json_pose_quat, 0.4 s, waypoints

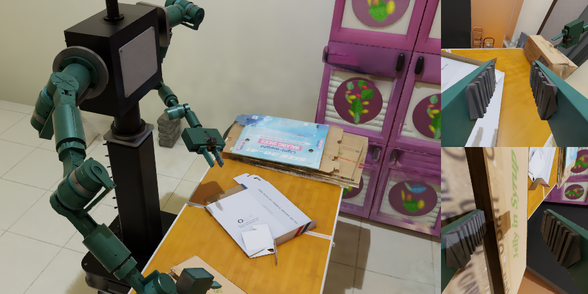R 500 -532 197, 27 71 -65, 27 59 76, 58. L 320 -12 241, 69 -67 -27, -59 -74 34, 35. Camera 789 -1239 1211, -29 77 -56, 94 35 0
{"right": {"position": [0.500, -0.532, 0.197], "rotation": [0.065, 0.184, 0.889, 0.413], "gripper": 0.058}, "left": {"position": [0.320, -0.012, 0.241], "rotation": [0.324, 0.780, -0.166, 0.509], "gripper": 0.035}}

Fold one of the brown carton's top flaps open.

{"right": {"position": [0.509, -0.509, 0.197], "rotation": [0.068, 0.180, 0.878, 0.438], "gripper": 0.052}, "left": {"position": [0.321, -0.010, 0.238], "rotation": [0.321, 0.780, -0.170, 0.510], "gripper": 0.036}}
